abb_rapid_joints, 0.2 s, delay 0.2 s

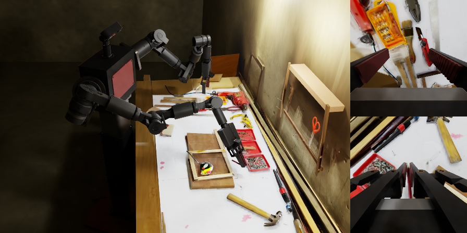R joints -23 95 89 -41 -18 77 59, 748 -129 77, 57 -24 -79, -43 -90 -3, 7. L joints 50 71 -96 -114 -49 143 -50, 376 464 120, 2 -2 -100, 1 -100 2, 86. Camera 862 -1473 1265, -28 78 -56, 94 34 0
T_ROB_R: MoveAbsJ [-23.2,95.3,89.2,-40.5,-17.8,77.0,58.7], vmax, fine, tool0;
T_ROB_R: g_MoveTo 6.9;
T_ROB_L: MoveAbsJ [49.5,71.1,-96.4,-113.8,-49.1,142.7,-50.4], vmax, fine, tool0;
T_ROB_L: g_MoveTo 85.6;

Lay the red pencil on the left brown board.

T_ROB_R: MoveAbsJ [-18.7,105.1,69.8,-43.0,-8.4,87.0,77.8], vmax, fine, tool0;
T_ROB_R: g_MoveTo 4.3;
